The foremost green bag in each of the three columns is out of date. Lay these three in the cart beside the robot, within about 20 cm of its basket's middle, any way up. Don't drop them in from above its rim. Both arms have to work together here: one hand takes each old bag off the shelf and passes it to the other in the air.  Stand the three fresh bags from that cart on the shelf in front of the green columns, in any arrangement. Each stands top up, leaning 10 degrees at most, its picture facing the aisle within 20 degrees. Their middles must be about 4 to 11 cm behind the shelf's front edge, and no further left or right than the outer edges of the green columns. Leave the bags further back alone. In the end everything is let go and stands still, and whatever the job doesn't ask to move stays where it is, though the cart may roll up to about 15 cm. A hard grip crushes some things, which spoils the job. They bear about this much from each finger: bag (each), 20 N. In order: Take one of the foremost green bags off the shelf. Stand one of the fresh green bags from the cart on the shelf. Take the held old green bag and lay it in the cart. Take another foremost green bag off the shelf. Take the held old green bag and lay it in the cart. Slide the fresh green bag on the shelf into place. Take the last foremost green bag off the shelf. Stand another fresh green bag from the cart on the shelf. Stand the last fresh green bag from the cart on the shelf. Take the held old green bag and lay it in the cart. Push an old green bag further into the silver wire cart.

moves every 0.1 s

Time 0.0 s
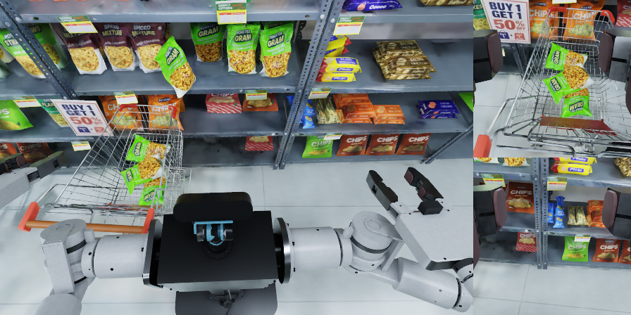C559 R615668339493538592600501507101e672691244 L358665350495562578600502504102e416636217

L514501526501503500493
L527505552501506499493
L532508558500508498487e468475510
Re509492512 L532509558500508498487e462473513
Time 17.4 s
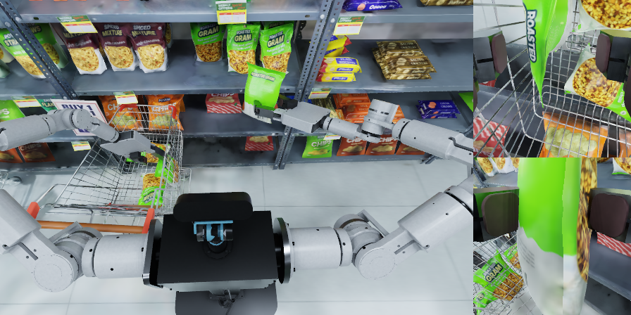C559 R525701441423527559564535568027e654627324 L404775412527594520404528497097e337628330

L504527495498496499500
L502525501
L501524503
L502524503
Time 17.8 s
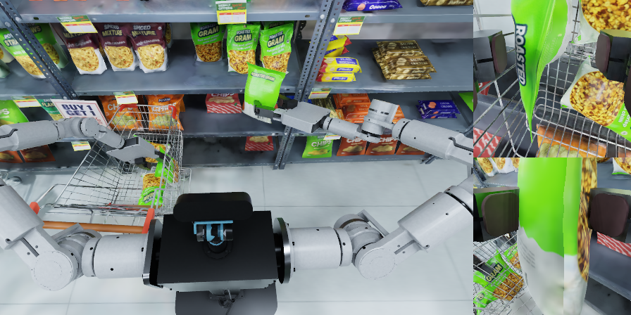C559 R525701441423527559564535568027e654627324 L406786411527594519404529495097e338632336

L502525504
L502525504
L502524503e509509515
L502524503e510509515
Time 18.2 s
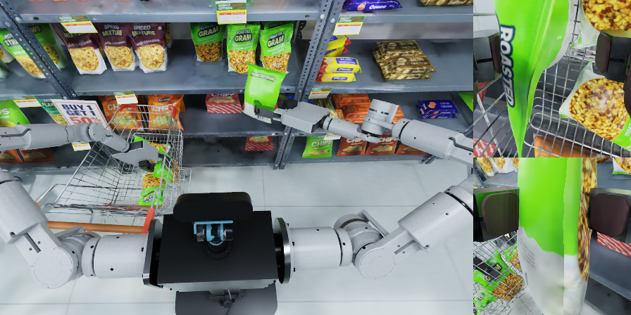C559 R525701441423527559564535568027e654627324 L407796413527594519404529495097e340637342

L500515502500500501493
L500506499500500500493
L500502500500500500487
L500502500500500500493
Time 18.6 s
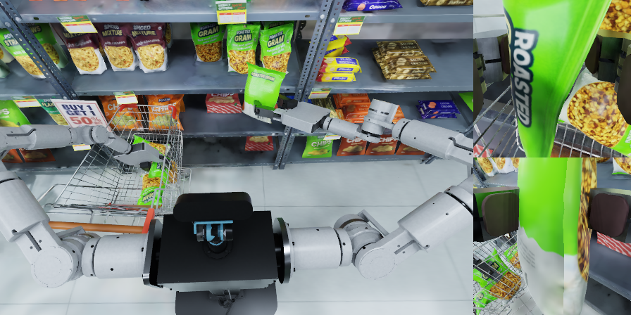C559 R525701441423527559564535568027e654627324 L407799414527594519404528495078e341638345

L501501500500500500487
L501501500500500500487e506497502
L500502500500500500487
L499502500500500500487
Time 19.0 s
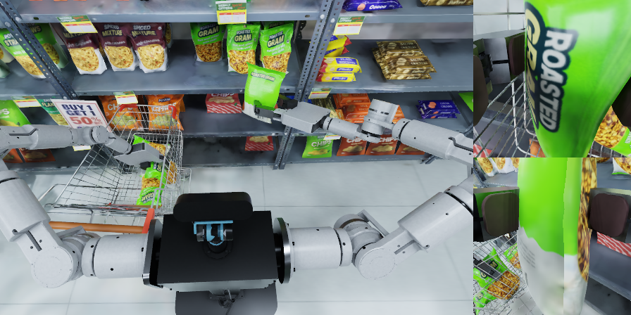C559 R525701441423527559564535568026e654627324 L407800414527594520404528496051e342638345

L500502500500500500487
L500502501500500500487
L500501500500500500496
L500500500500500500489e504498501
